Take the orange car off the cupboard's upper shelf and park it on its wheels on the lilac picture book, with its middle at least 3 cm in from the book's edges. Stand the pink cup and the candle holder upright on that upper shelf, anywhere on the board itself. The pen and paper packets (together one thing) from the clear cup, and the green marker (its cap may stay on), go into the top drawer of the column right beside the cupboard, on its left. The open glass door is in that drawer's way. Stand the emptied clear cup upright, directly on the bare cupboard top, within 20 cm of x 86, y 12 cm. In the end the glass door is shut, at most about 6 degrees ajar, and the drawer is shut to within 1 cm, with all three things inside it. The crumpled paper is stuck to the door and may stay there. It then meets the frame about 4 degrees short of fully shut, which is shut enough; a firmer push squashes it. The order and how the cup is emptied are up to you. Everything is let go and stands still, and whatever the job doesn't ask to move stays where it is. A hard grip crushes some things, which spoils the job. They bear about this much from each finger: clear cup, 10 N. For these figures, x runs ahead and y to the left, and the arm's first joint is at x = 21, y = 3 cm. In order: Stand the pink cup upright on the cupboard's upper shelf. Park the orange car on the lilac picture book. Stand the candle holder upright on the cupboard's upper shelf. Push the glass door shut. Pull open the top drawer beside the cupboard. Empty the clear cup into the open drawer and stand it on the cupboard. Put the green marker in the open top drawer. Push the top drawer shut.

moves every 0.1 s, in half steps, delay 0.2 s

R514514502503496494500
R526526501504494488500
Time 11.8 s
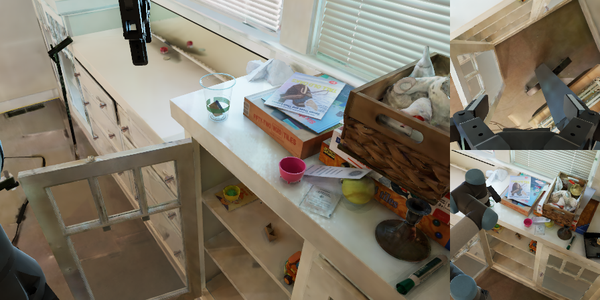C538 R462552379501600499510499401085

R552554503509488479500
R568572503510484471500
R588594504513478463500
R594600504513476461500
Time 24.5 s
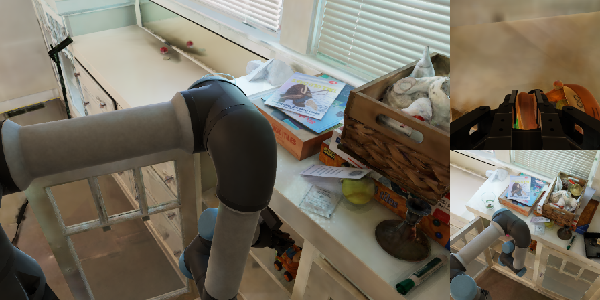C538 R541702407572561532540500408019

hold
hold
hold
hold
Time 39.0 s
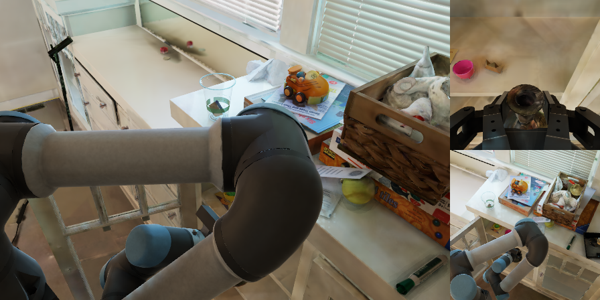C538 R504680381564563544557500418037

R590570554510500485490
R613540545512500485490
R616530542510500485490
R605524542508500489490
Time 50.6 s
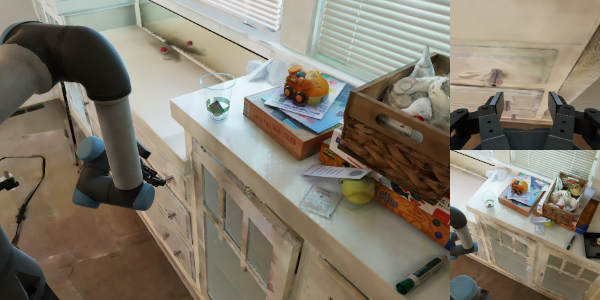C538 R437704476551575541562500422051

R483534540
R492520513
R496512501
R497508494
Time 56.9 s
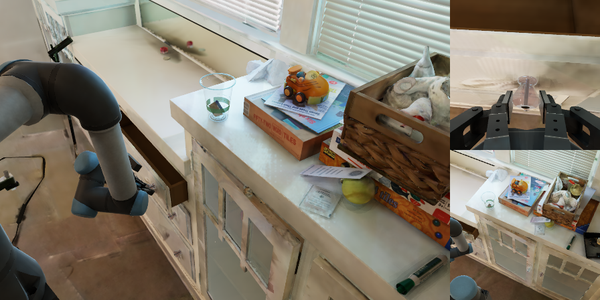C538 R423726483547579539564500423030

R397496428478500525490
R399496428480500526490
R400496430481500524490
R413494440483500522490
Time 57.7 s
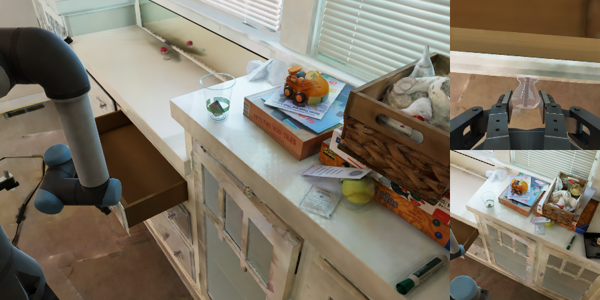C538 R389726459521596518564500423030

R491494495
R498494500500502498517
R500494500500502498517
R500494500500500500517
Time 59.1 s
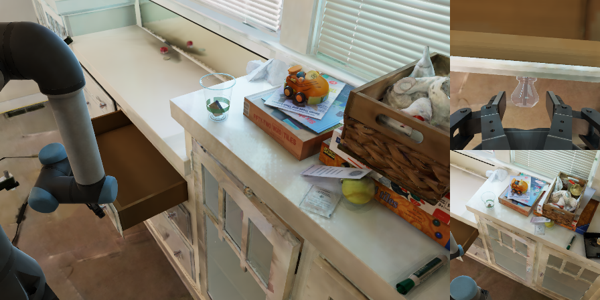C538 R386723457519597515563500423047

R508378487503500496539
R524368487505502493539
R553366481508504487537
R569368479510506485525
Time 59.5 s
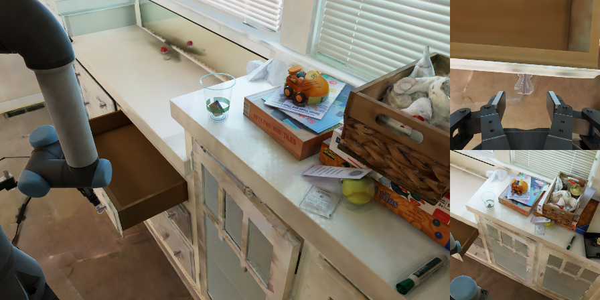C538 R386705455520597516563500423054

R584374477512506483512
R586374477515506482500
R590374478515506482500
R590374478513506481500
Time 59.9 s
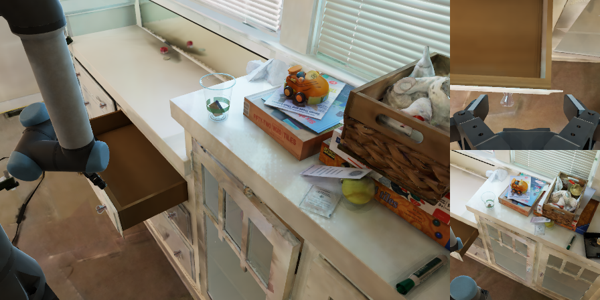C538 R399681451529593522561499421085

R590374478513506481500
R588374477513508481500
R592376478515508478500
R595378480517506476500
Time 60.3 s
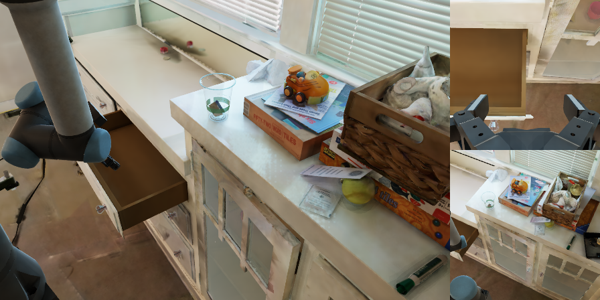C538 R414658447541587528558499418085

R603386483520506468500
R607392486523506467500
R610406490526506459500
R612416493528504455500
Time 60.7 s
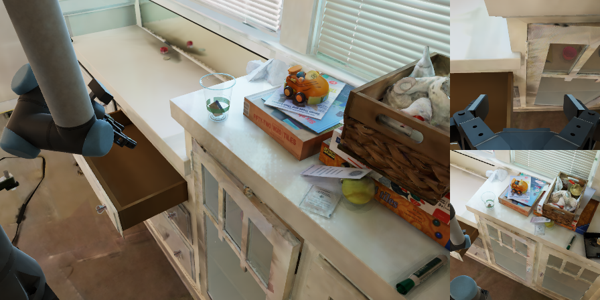C538 R432636444556575535554500416085

R607436498529504451500
R603450502529504451500
R596462505526504453500
R594464504526504453500
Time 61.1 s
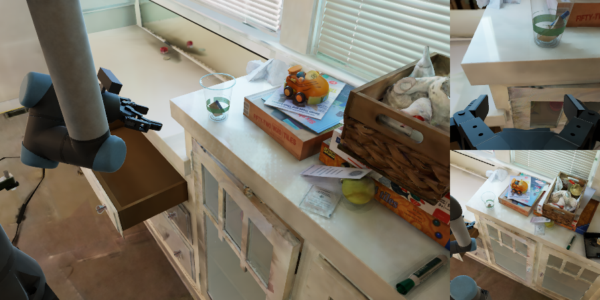C538 R452621443575549545552500414085

R580470503521504460500
R568476503519502466500
R546486502513502480500
R532492502508502485500
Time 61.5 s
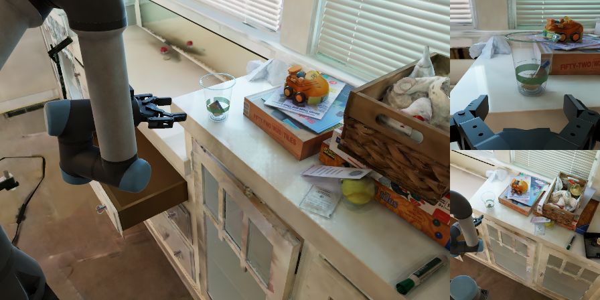C538 R467614444585519549550500413085

R514500500503502494500
R506504499
R502506498
R502506498
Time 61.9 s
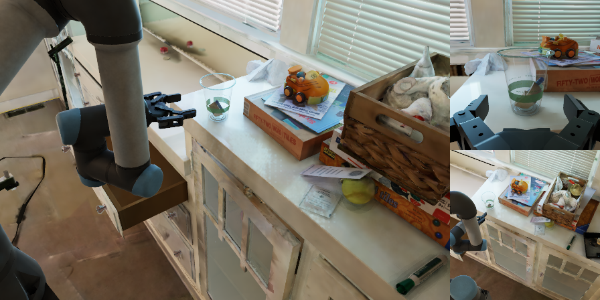C538 R472612444587509549549500413085

R502506498
hold
hold
hold
hold
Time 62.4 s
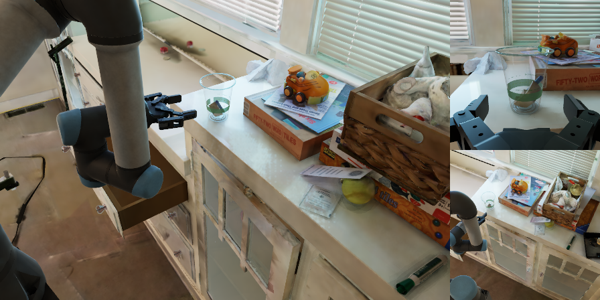C538 R473612444587509549549500413085

R515504510
R532506518
R551512529
R558514534
R562516536
R562514536
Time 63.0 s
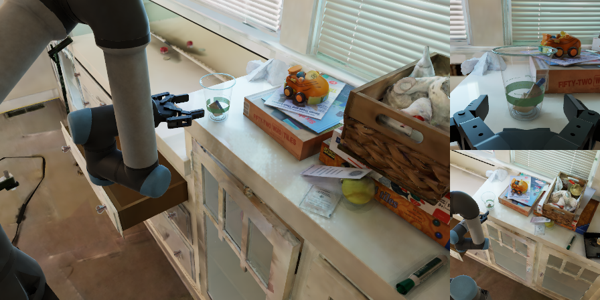C538 R479614448587509549549500413085

R562516534
R562516536
R551514529
R539510523
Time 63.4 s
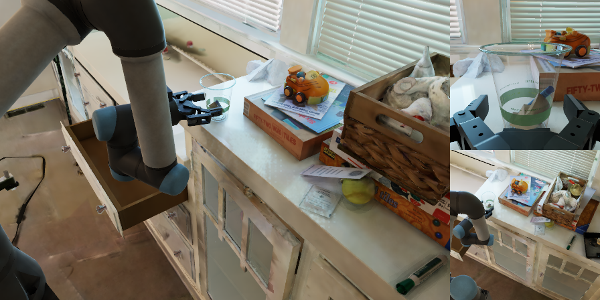C538 R490616454587509549549500413085

R519506511500500500488
R507502505500500500488
R500502500500500500489
hold
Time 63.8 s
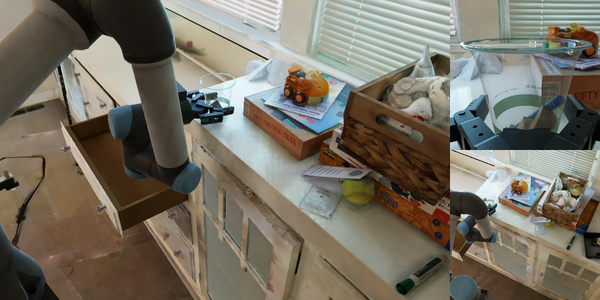C538 R496618458587509549549500413079

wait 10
R500498500500500500493
R500498500500500500493
R500498500500500500493
hold
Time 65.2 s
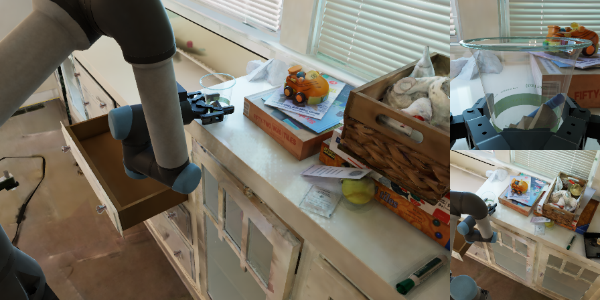C538 R496618458587509549549500413070

R500482500
R500464500
R500454500
R500458500
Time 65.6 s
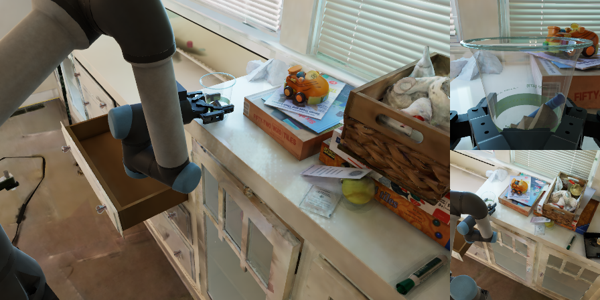C538 R496617458587509549549500413066

R500476500
R500488500
hold
hold
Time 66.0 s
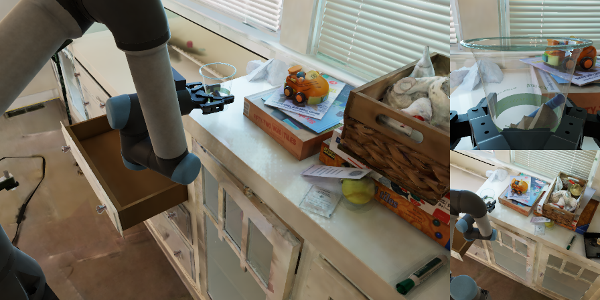C538 R496611458587509549549500413066

R478496499504500503500
R458494496507500505500
R420490495513502512500
R396488492518504515500
R370486493522504519500
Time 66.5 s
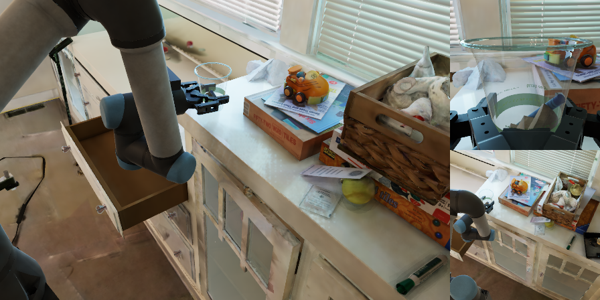C538 R492610458587510549549503413066

R364486494524504519500
R362500508523504521500
R364516520525506524500
R379548544527508526500
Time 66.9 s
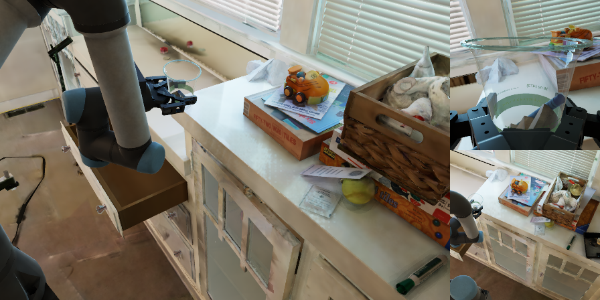C538 R469609457587514548545520413066

R395570563527510528500
R415592581525510527500
R424598585521510527500
R430604588521510527500
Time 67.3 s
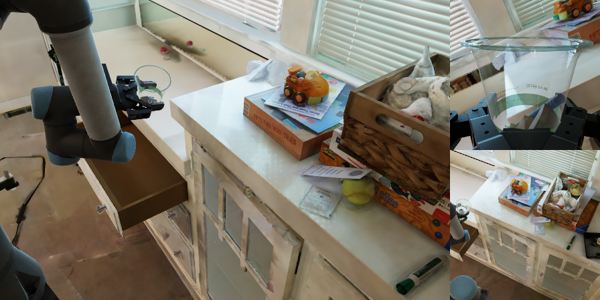C538 R448617465587520546535541416066

R430604588521510527500
R430604589521510527500
R430604588521510527500
R432606584520512529500
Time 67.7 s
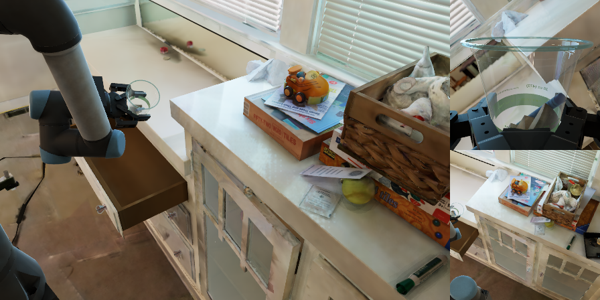C538 R435635481585529544522556420066

R433610580518512531500
R438618570515516538500
R443626563510516544500
R454628544506520549500
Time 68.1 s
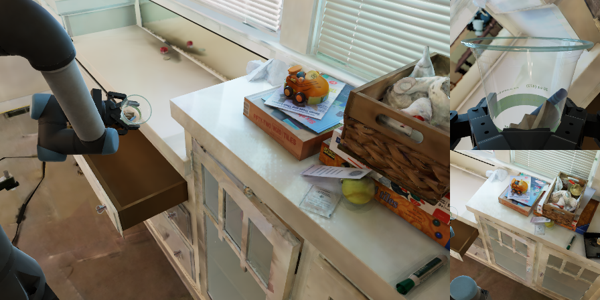C538 R423654496582539541504568427066

R461626533501520553500
R470622516499522554500
R476620513497522556500
R479618507495520554500
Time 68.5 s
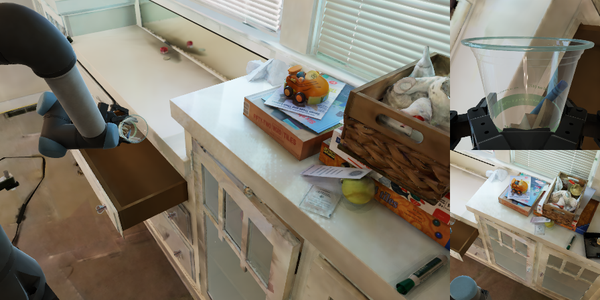C538 R415676504571562534474567430066

R481618510495520554500
R485616504504516549500
R492614503512512546500
R499604496523506537500
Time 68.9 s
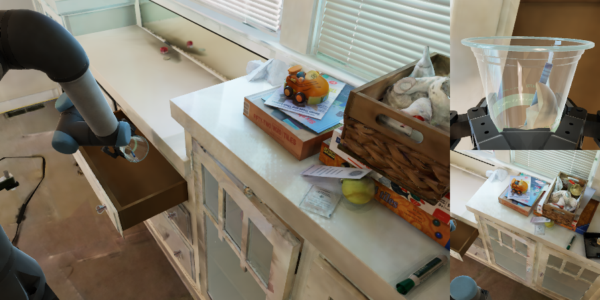C538 R411697506549584524445551434066

R503596496526502530500
R505564495529500524500
R504538497529500524500
R503508496527500524500
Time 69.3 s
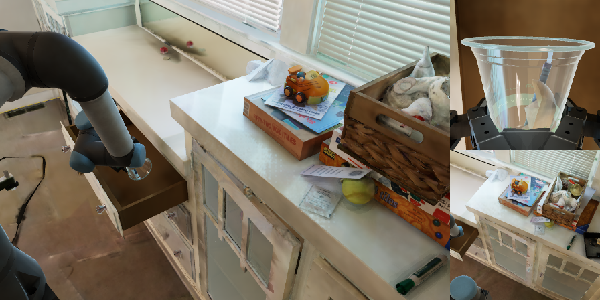C538 R410714506530589535432545443066

R503498496525502524500
R501492496525500522500
R500492498525500522500
R493494509522500519500
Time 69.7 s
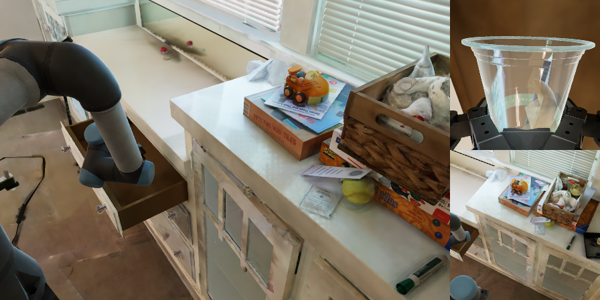C538 R410715507517585550425544451066

R485494520516502516500
R475496533511502510500
R473496539507500505500
R468498542505500505500
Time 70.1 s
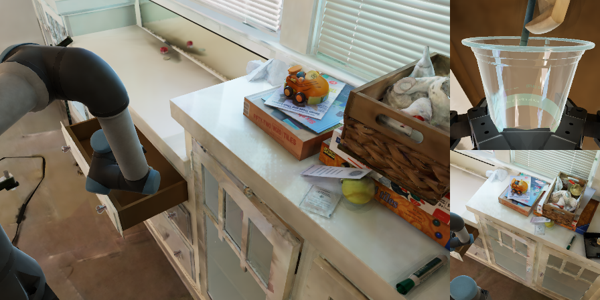C538 R409713510508579561420542457066

R468498540503500504500
R471500535503500504500
R476500529
R486504514
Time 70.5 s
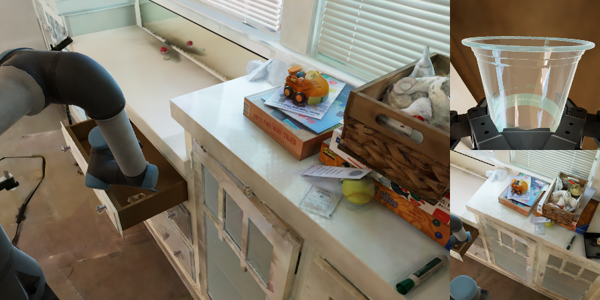C538 R404712517506577564419541458066

R491504505
R496506497
R496506497
R498506498
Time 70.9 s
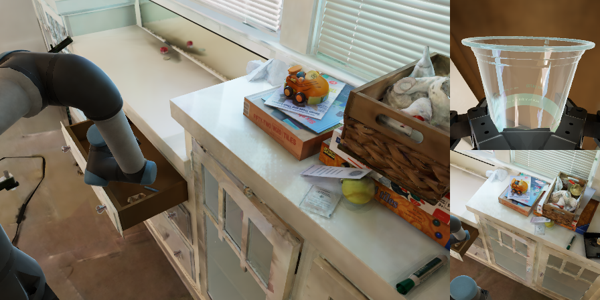C538 R401711520505576565419541458066

R498506498
R498504498
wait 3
R500496498497500496500
R500494498489500492500
R503486496478500483500
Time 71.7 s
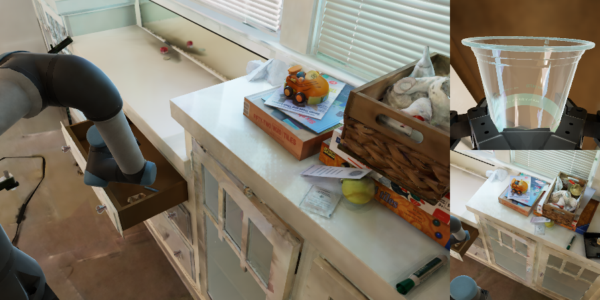C538 R401712520506576564419541458066

R503478496471500476500
R505470495462500467500
R505466495458500464500
R507458495457498460500
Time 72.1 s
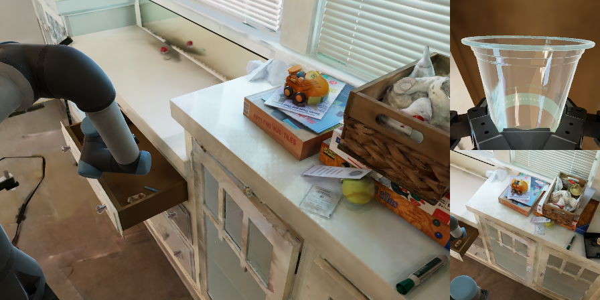C538 R402711519515584552424543452066

R509454495459498460500
R518432488468494453500
R524412483479492449500
R534388474493484445500
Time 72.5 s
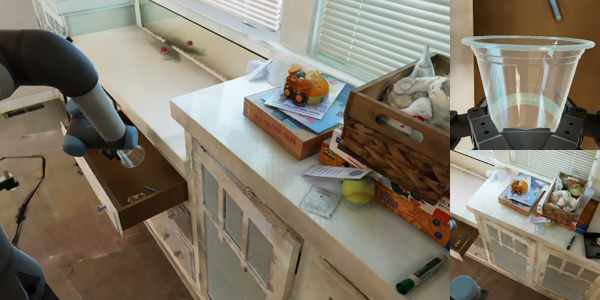C538 R403705516536589529435546439066

R538382471501482444500
R541376465505478444500
R541374465505480444500
R546370458503480446500
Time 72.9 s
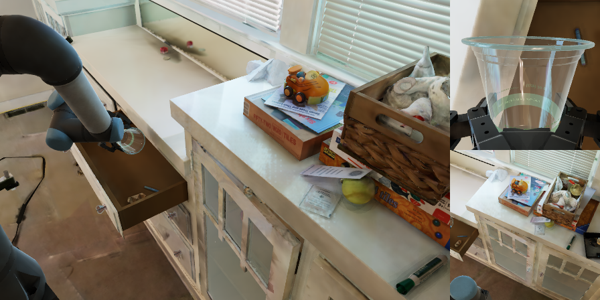C538 R409687511562573529460561432066

R551368450499480447500
R554370441494480453500
R557374435490482456500
R562382430487486464500
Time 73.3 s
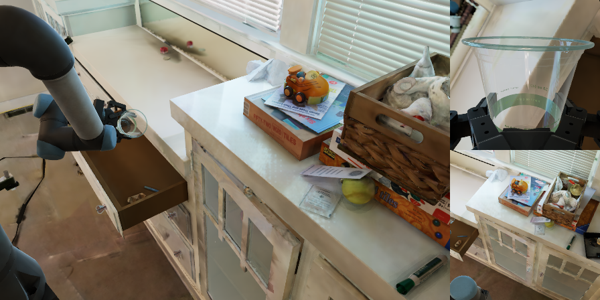C538 R417666502578549539492570429066

R564386426484488468500
R567390422482488471500
R567392422482490471500
R567394420481490473500
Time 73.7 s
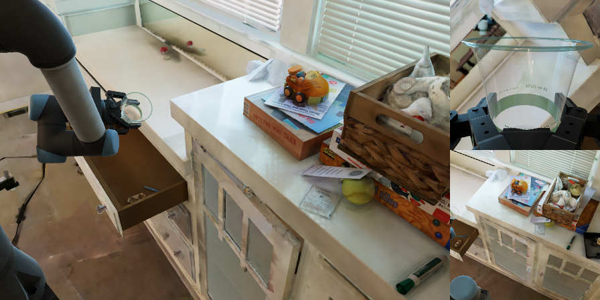C538 R428646489584533543514562423066

R567394422481492475500
R567392420479490475500
R567394422479490473500
R578404426479490473500
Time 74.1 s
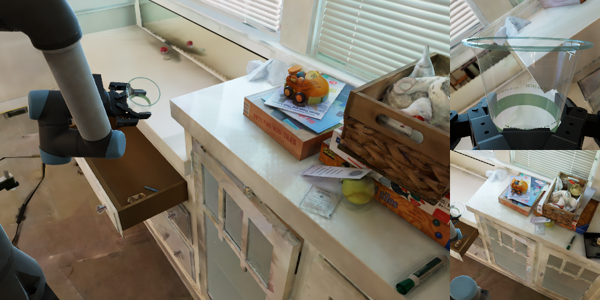C538 R440627475586525545529549418066

R592414434477492473500
R612440450475492473500
R622460464475492473500
R631488483475494476500
